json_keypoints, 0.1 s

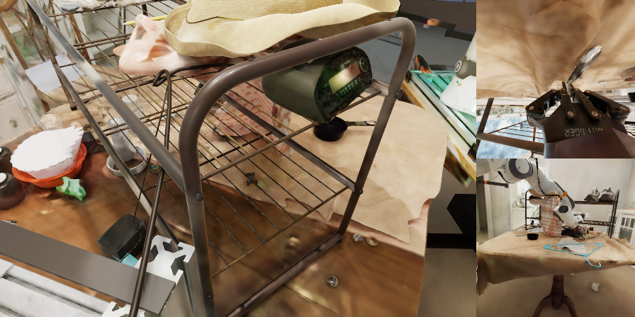R 842 113 25, 70 27 -66, -37 93 0, 8. Camera 661 892 496, 4 -76 -64, -100 -6 0
{"arm": {"points": [757.8, 79.7, 104.2, 847.0, 99.5, 25.2, 836.6, 125.8, 25.0]}}

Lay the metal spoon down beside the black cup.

{"arm": {"points": [735.8, 79.4, 127.2, 822.6, 105.4, 47.9, 814.7, 124.1, 48.0]}}
